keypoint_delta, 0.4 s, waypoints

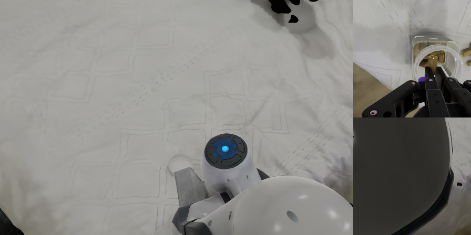R 126 903 421, 14 98 13, -14 -11 98, 9. Camera 1011, 0 79 61, 100 0 0

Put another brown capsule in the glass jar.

R498515508497499506499501489
